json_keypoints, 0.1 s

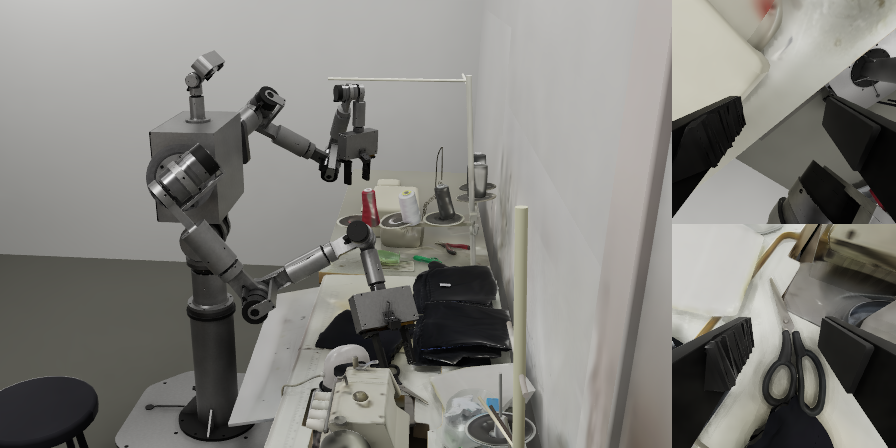R 504 -454 55, 29 -58 -76, -89 -45 0, 58. L 343 449 214, -2 2 -100, -69 -73 0, 72. Camera 512 -1836 884, -10 93 -34, 99 10 0
{"right": {"points": [469.2, -384.8, 145.9, 539.3, -436.9, 54.9, 469.6, -471.8, 54.6]}, "left": {"points": [345.2, 447.2, 333.8, 311.1, 416.0, 213.9, 374.3, 482.8, 213.8]}}

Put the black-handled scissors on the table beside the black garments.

{"right": {"points": [468.7, -385.0, 133.4, 537.2, -438.9, 42.5, 468.7, -472.3, 42.7]}, "left": {"points": [345.1, 447.2, 333.8, 311.1, 416.0, 213.9, 374.4, 482.8, 213.9]}}
